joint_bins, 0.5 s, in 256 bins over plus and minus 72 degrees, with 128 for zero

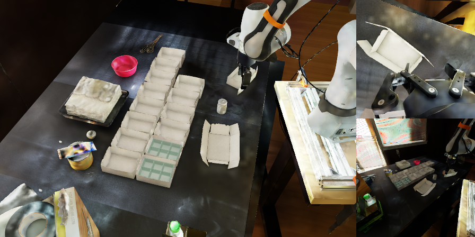R joints 4 7 -37 -160 15 164 -46, 295 -221 63, -2 1 -100, 2 100 1, 87. Camera 580 717 916, -1 -65 -76, -100 1 0

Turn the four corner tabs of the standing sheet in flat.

127 128 129 128 128 128 128 252
